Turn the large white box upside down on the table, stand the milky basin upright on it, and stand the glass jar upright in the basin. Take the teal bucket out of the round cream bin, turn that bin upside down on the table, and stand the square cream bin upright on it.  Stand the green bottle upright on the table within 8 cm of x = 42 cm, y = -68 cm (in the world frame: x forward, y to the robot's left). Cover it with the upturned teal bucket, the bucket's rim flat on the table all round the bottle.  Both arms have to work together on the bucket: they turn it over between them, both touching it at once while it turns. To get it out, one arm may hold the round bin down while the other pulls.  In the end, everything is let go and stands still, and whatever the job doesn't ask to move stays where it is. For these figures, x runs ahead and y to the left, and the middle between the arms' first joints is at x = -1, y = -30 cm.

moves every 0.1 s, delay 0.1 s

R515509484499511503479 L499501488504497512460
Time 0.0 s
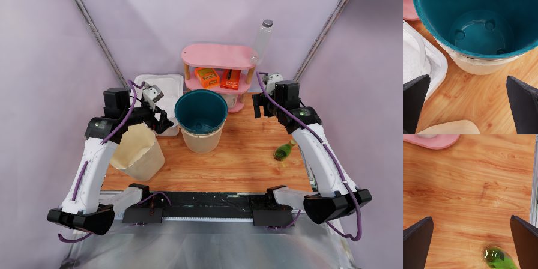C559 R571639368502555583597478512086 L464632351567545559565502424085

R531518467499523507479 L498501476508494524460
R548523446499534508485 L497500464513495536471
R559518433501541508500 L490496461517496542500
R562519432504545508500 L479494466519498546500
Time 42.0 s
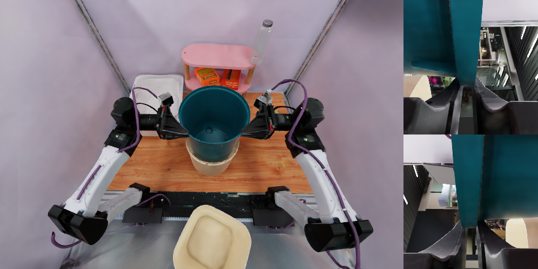C559 R532604318400499503499600504011 L489606318600499498499400498011

R496442504494499499490 L497444505494499502490
R497444502494499499490 L497446504494499502490
R497458501493499499490 L498459503493499502490
R497467501492499499490 L498469503493499502490
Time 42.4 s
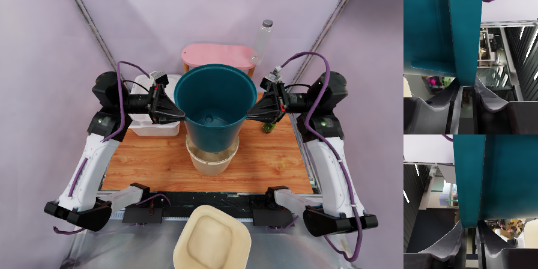C559 R531584319400499502499600506011 L489586319600499498499400496011

R497489495504499499490 L498490497504499502490
R498505488516500499490 L499506491516499501490
R498520483527500499490 L499522486527499501490
R498527480535501499490 L499528483535499500490
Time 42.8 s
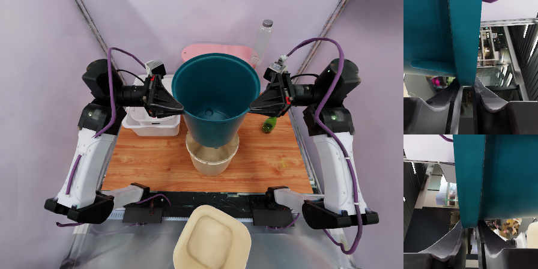C559 R531582318400499503500599516011 L489583318600500497500401486011

R497532481540501499490 L498534484540498499490
R497535485542501498490 L498536489543498499490
R497537493544501498490 L498538496544498498490
R498538498546502498490 L499539500546499498490
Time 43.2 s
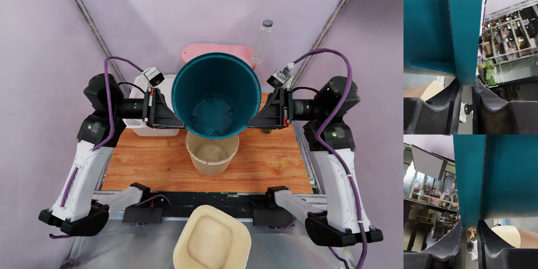C559 R531591311400499503501587550011 L489593312600501497499412452011

R498540503546502498490 L499540505547499498490
R498539506548502498490 L499539508548500497490
R498538512549501498490 L499538513549500497490
R498538516550501498490 L499538517550500497490
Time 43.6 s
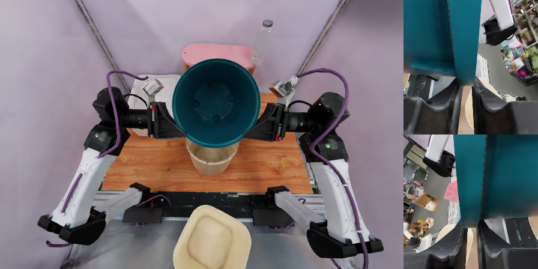C559 R531604311400499505503562579011 L489605313600502496498437422011

R498537522550501498490 L499538521550500497490
R497537525551501498490 L498538525550501496490
R497536530551501498490 L498537529551501496490
R497534532551501498490 L498535531551502496490
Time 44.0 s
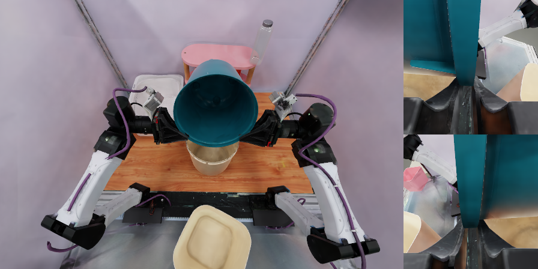C559 R531616316400499505504526597011 L489617319600502496497473404011

R498531535552501497490 L499532534552502496490
R498530537552501497490 L499531536552502496490
R499528540551501497490 L499530538551502496490
R498527540551501497490 L499530540550501496490
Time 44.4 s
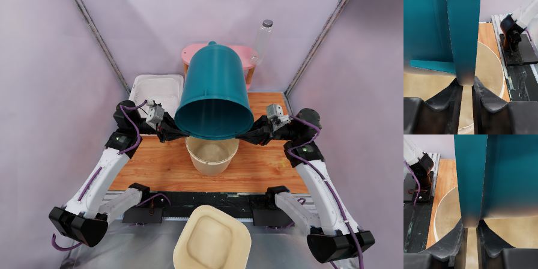C559 R531626325400499505506482598011 L488627328600501495495517402011

R499524541551501497490 L500527540549502496490
R500522540551501497490 L500525539549502496490
R500520540550500497490 L501522537550502496490
R500519539550500496490 L501520535550502496490
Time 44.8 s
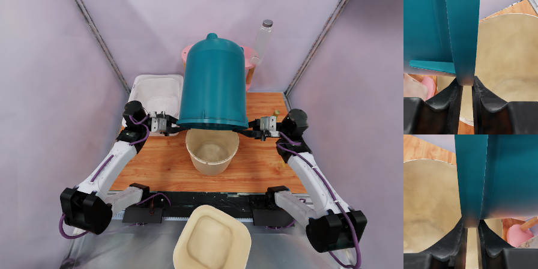C559 R531635337400499506505444582011 L488635341600501495495555417011

R501517539550500496490 L501519535549501496490
R501517538549500496490 L502520534549502496490
R502520539548500497490 L502522534547501497490
R502521540547500497490 L502524535546501497490
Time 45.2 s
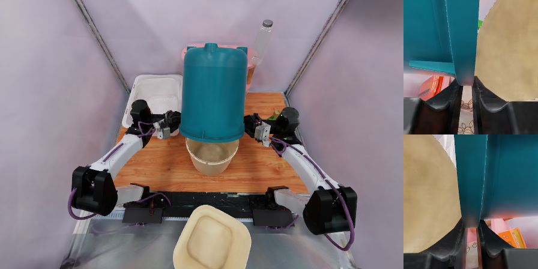C559 R532641350400500506503413550011 L489640353600500495497586450011

R502524539545499497490 L502528533543501497490
R502526538543500497490 L502530532541501497490
R501524527534500497490 L502528522531501498490
R500521517525500498490 L501525512522501499490
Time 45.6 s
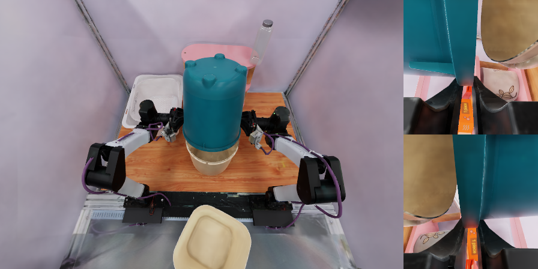C559 R533650362400500505501401515011 L490650365600500496499599486011

R499511507516500499490 L500515503513501499490
R499506503509500500490 L498510499506501500490
R499506501503500500522 L498511497
R498508501499500500522 L498512497495501501490
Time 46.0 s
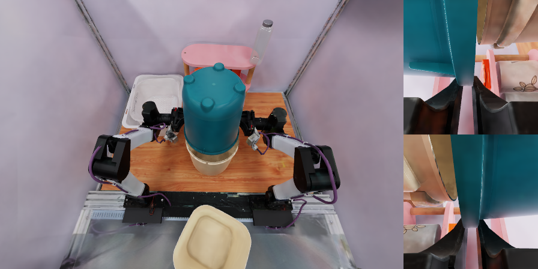C559 R533651363400499505500400498012 L490651366600500496500600504011

R498509501496500499520 L498513496492501501490
R499511502494500499500 L498514497491501501490
R499512502493500499500 L499513496492501501490
R499509501495500500500 L499512496493501501490
